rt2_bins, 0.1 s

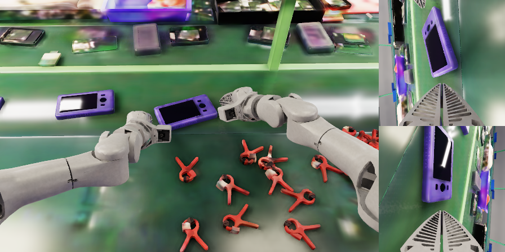R 822 -130 46, 73 32 -60, 55 24 80, 1. L 736 124 47, 80 -7 -60, -60 5 -80, 2. Camera 28 4 813, 67 -1 -75, -2 -100 0

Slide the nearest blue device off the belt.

0 130 129 124 128 128 128 251 131 127 124 128 128 128 250
